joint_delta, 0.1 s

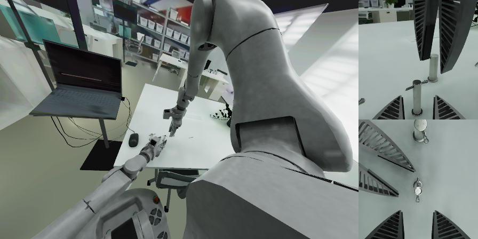R joints 77 -1 152 -108 103 17 25, 419 -398 98, 0 0 -100, 91 -41 0, 40. L joints 39 9 66 -90 -16 16 7, 412 -336 52, 50 -79 -35, -85 -53 0, 40. Base. Head -38 45. Camera 51 -15 659, 53 -59 -61, -53 -79 31

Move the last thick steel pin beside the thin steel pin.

R500500500500500500500502 L510533492416492548509502 B500500500 E500500
